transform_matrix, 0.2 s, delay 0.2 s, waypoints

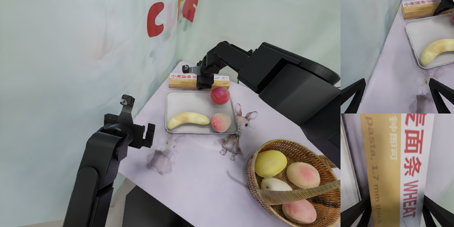R 713 -117 25, 26 13 -96, 97 -6 25, 71. L 432 132 139, 68 -18 -71, -25 -97 0, 99. Base. Camera 218 24 580, 50 0 -87, 0 -100 0
right matrix: 0.028 0.965 0.260 0.713 0.990 -0.063 0.128 -0.117 0.139 0.254 -0.957 0.025; gripper: 0.071
left matrix: 0.685 -0.252 0.684 0.432 -0.179 -0.968 -0.177 0.132 0.707 -0.001 -0.708 0.139; gripper: 0.099
base: 0.000 0.000 0.000

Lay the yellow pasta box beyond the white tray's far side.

right matrix: 0.030 0.965 0.259 0.714 0.989 -0.067 0.135 -0.118 0.148 0.252 -0.956 0.024; gripper: 0.050
left matrix: 0.684 -0.249 0.686 0.432 -0.184 -0.968 -0.169 0.133 0.706 -0.010 -0.708 0.139
